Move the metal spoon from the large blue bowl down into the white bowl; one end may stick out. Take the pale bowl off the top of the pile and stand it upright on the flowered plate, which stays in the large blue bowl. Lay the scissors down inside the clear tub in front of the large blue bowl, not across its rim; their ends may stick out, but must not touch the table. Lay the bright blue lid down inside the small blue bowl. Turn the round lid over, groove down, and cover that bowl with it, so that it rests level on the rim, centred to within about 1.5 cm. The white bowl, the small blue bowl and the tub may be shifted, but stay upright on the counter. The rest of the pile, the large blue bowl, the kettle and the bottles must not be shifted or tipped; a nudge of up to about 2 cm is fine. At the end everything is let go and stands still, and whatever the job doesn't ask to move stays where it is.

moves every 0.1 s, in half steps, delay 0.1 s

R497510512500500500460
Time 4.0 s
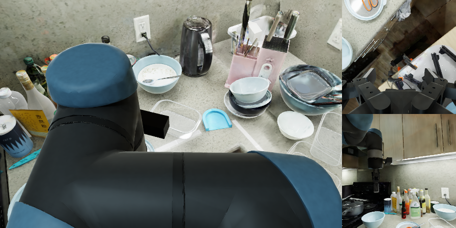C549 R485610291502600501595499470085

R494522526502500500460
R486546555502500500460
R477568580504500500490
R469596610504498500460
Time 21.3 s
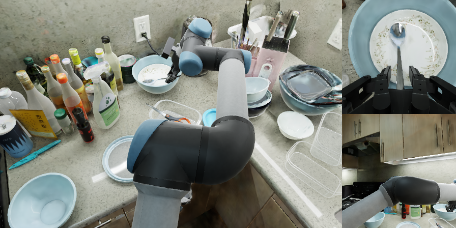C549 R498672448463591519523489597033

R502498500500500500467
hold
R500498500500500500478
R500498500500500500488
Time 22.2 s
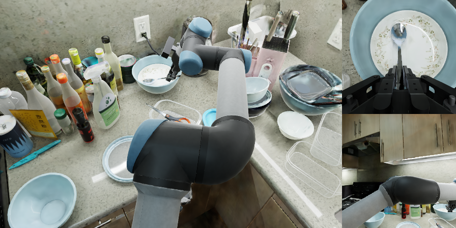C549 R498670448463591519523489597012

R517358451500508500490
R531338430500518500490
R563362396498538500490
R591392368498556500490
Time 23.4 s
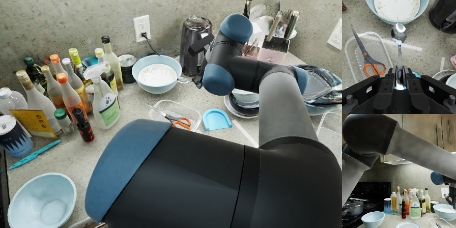C549 R531644403485592535581492558012

R665496338496600498490
R674500350496604498490
R688506375496608496490
R699512396496610496490
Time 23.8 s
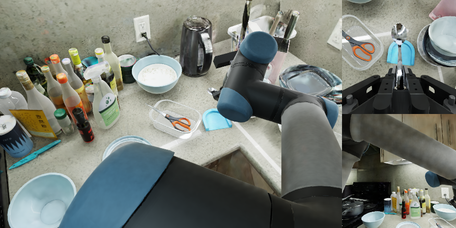C549 R549644386498593536596492525012

R708518428496610496490
R715522453496610496490
R707524474496604498490
R696526489496598498490
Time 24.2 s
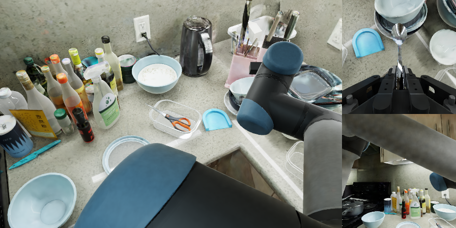C549 R576646376517594530596490475012

R670524497496584498490
R648522500496572498490
R614518502496556498490
R588514502498542498490
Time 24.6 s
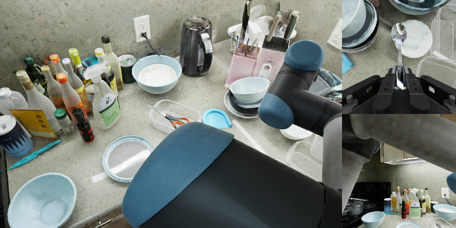C549 R596648376526594521582489444012

R558510500498528500490
R534508500500516500490
R520506499500510500490
R510504499
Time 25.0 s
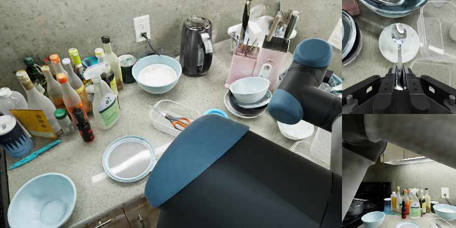C549 R603649376529594517576489436012

R506502500
R504502500
hold
hold
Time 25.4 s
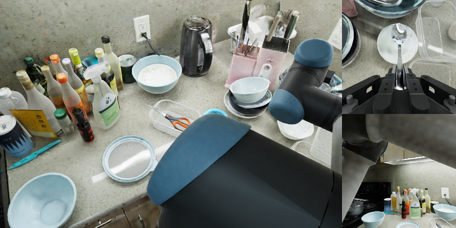C549 R603650376529594517575489435012

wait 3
R498512498
R498526496
R497554492
R497578488
R497594486
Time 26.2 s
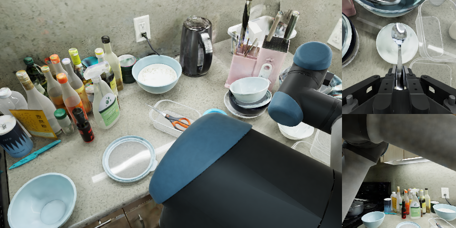C549 R604653376529594517575489434012

R497604484
R497596486
R497586488
R495568492
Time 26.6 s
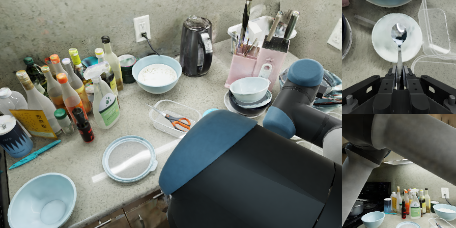C549 R603665374529594517575489434012

R496556494
R496538496
R498524498
R498514498
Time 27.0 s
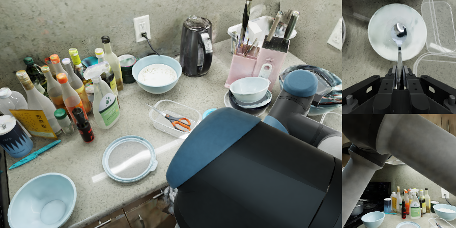C549 R603671374529594517575489434012

R498508498
R498506498
R498506498
R498504498
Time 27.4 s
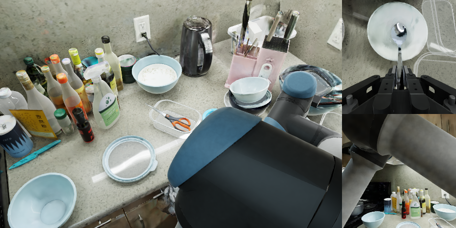C549 R603671374529594517575489434012

hold
hold
hold
hold
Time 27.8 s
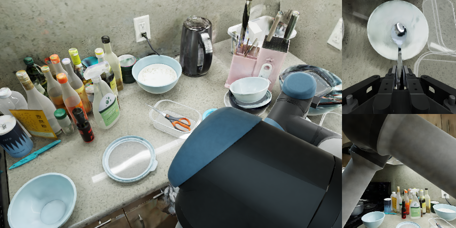C549 R603672373529594517575489435012

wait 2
R500498500500500500518
R500498500500500500518
R500498500500500500518
R500498500500500500518
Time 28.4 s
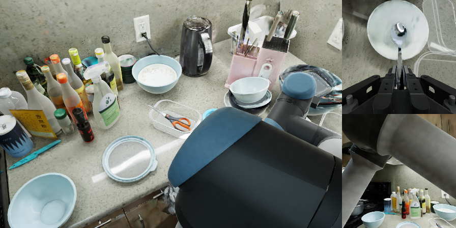C549 R603672373529594517575489435017

R500498500500500500513
hold
hold
R500482502
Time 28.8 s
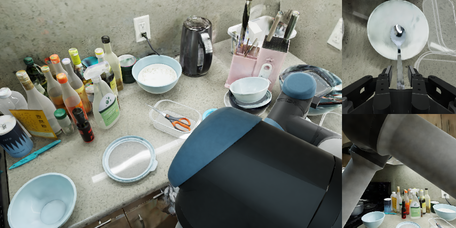C549 R603672373529594517575489435030

R500466502
R500430502
R500398502
R482374525500514504500
R463358549503528508500
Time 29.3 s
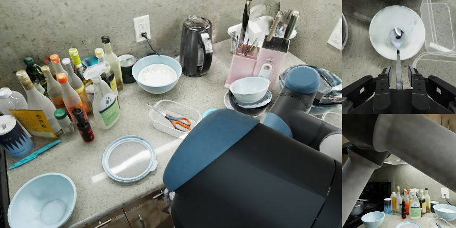C549 R603664373529594516575489434030

R432378587503550514500
R406404619503568520500
R387430640504580524500
R376450653504588526500
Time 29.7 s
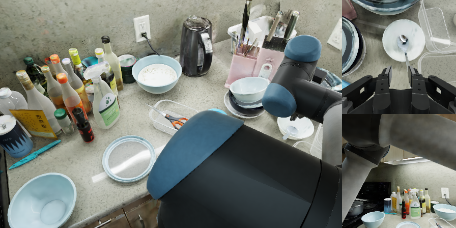C549 R595650384525596512559494420030

R378464647502584526500
R383472638502580524500
R398480619501568520500
R411486604501560518500
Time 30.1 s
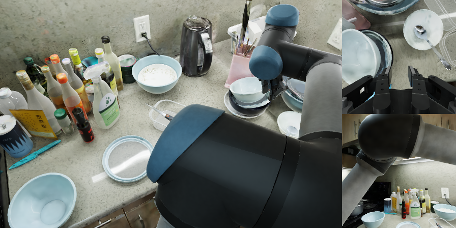C549 R583645399519598506532499405030

R429490581501546514500
R446494562501534510500
R463498541501522508500
R476502526500512504500
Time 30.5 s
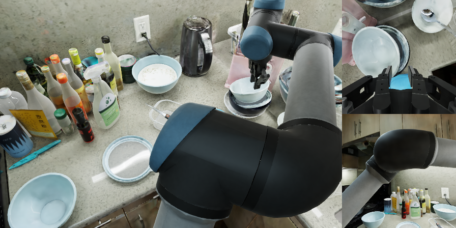C549 R574643410513599503510501401030

R485504515500506502500
R491504509
R492504507
R494504504
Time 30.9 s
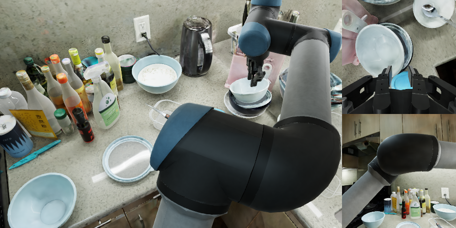C549 R573643412512599503507502400030

R494504502
R496504502
hold
hold
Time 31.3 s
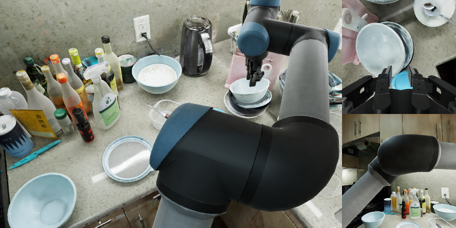C549 R572644412512599502507502400030

hold
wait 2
R510514495502500494500
R517528491503502490500
R529552486505502484500
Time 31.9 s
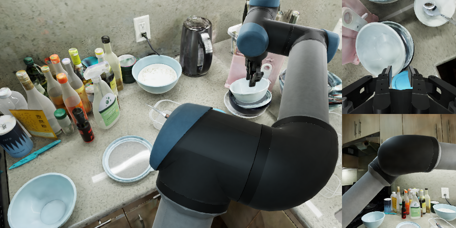C549 R572645412513599503507502400030

R537568483505502478500
R535572486505500482500
R531572490503500486500
R522560495503500492500
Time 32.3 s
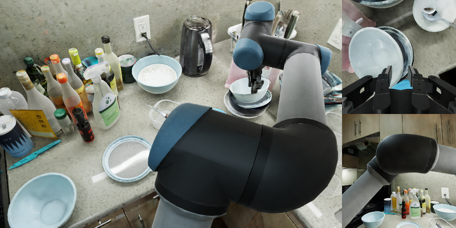C549 R576653411521598504507503400030

R518550497
R514538497
R510526497
R508516495
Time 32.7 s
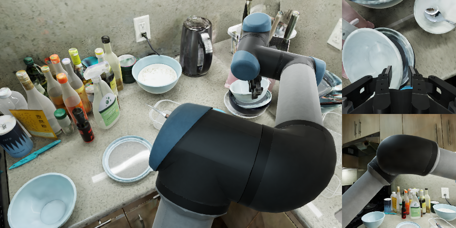C549 R578659411523597506507504400030

R506510496
R506506496
R504506496
R504504496
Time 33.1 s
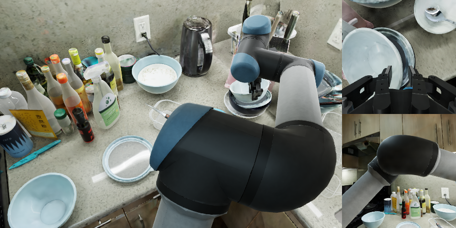C549 R578659411523597506507504400030

R504504498
hold
hold
hold
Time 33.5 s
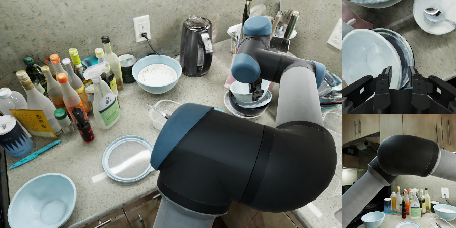C549 R579660410523597505507504400030

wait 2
R498498500500500500470
R498496500500500500470
R498496500500500500470
hold
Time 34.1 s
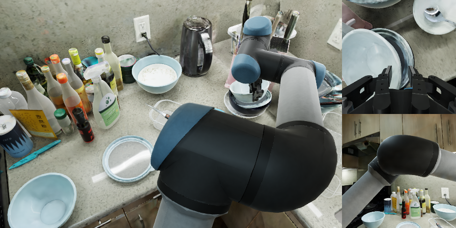C549 R579660410523597505507504400019

R498496500500500500481
R498496502500500500494
R500496502500500500494
R500496502500500498494
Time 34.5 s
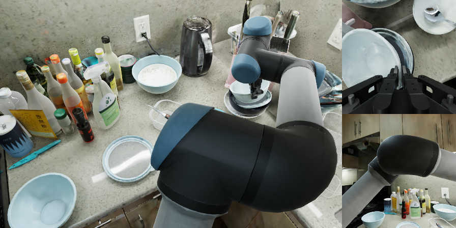C549 R579660410523597505507503400006

hold
hold
hold
hold
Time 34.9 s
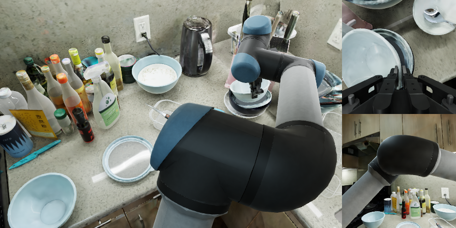C549 R579659410523597505507503400006

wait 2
R498486498
R498470494
R495432486
R493396480
R462372476502500504494
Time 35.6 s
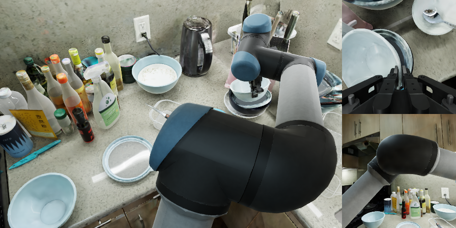C549 R578656410523597505507503400006

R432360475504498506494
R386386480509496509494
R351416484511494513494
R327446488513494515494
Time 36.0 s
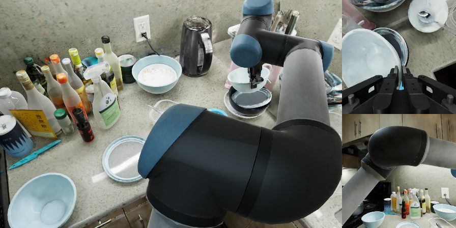C549 R571643408522597506508505400006

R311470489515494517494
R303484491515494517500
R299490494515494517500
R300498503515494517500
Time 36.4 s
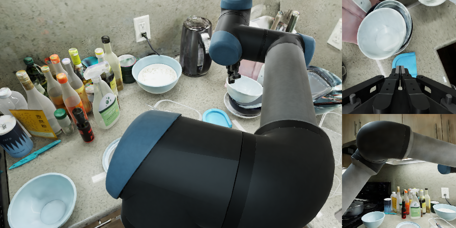C549 R547638407514598513510512401001

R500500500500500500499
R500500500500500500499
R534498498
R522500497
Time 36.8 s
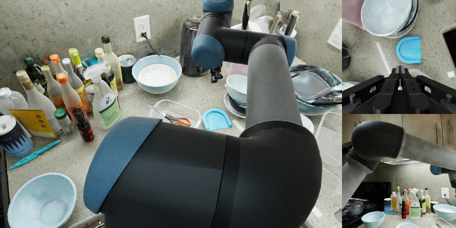C549 R539638407512598515510514402001

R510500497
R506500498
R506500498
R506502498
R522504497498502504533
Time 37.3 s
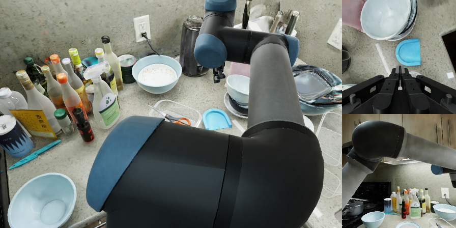C549 R540638407512598515510514401001

R538506495496504506533
R576512493495508514533
R610516493493512520533
R638520491492514527522
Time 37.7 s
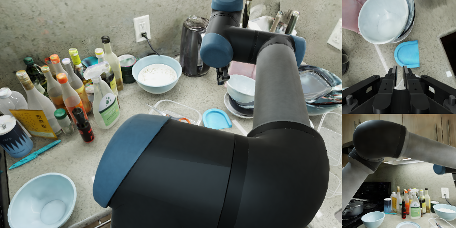C549 R546639406509599513508513401026

R656522489492516529508
R648520490492516529500
R638518491494514526500
R608516493495512520500
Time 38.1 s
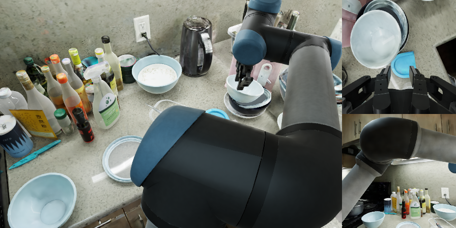C549 R564641405498600509500509400034

R584512494495508516500
R554508496497506510500
R532506498498504506500
R516504499
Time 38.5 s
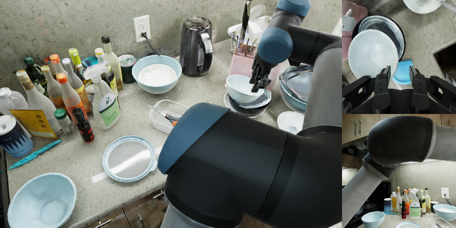C549 R574643405493599508496508400034

R508502499
hold
hold
hold
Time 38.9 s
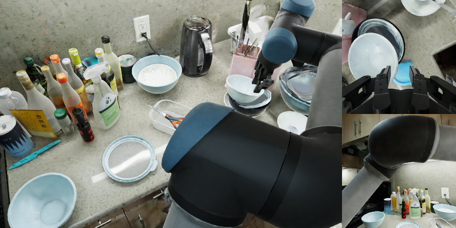C549 R575643405492599508495508400034

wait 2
R498516504504500506500
R498530506511500513500
R499556512515500519500
R497578514520502523500
R495582514517502519500
R491582515513502515500
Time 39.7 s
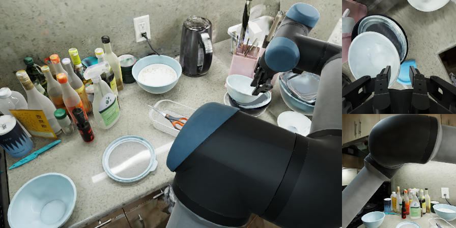C549 R575650406484598515494514401034

R491572511509500509500
R491560509504500504500
R492542505
R494528502
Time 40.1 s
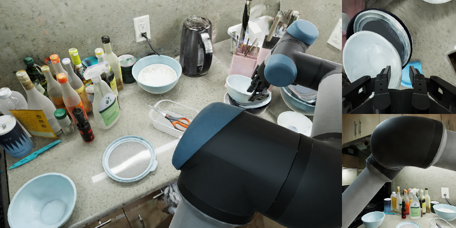C549 R574658408481596518493517402034

R494518500
R494510500
R494508500
R496506500
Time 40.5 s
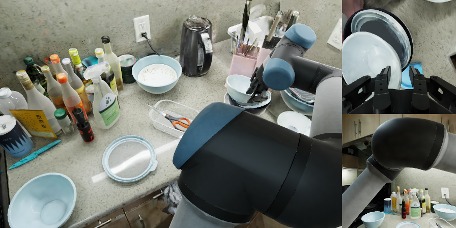C549 R574659408481596518493517402034

R496504500
hold
hold
hold
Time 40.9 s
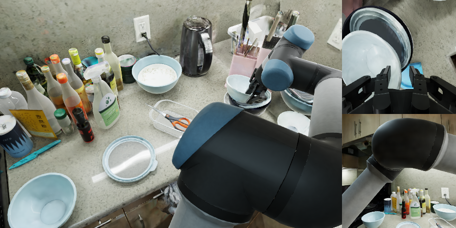C549 R573660408481596518493517402034

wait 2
R502498500500500502466
R502496500500500502466
R502496500500500502466
R502496500
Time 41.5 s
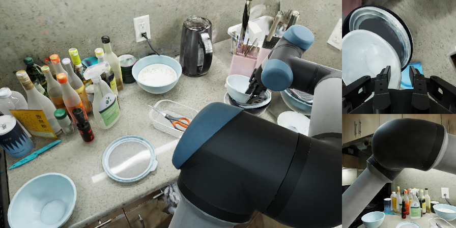C549 R573660408480596518493517402029

R504498500500500500477
R504498500500500500491
R504500500500500498494
R502500500500500498494
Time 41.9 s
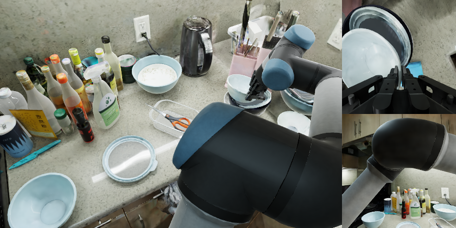C549 R573660408480596518493517402006

R500500500500500498494
hold
hold
hold
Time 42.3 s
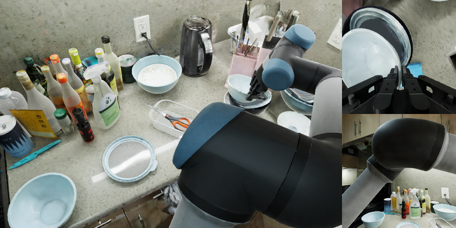C549 R573660408481596518493517402006

R496482498
R496464494
R491424489
R489386483
R455368485502498498494
